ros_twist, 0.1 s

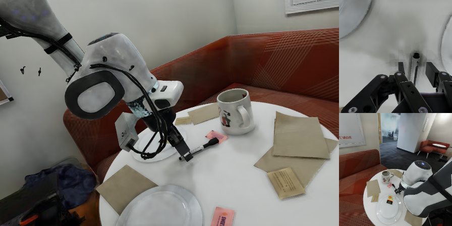R 542 -8 20, 23 -5 -97, 20 98 0, 40. Camera 366 -423 367, 34 83 -44, 82 -49 -29

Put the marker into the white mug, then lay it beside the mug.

twist: {linear: {x: 0.000, y: 0.000, z: 0.000}, angular: {x: 0.00, y: 0.00, z: 0.00}}
gripper: {position: 0.040}
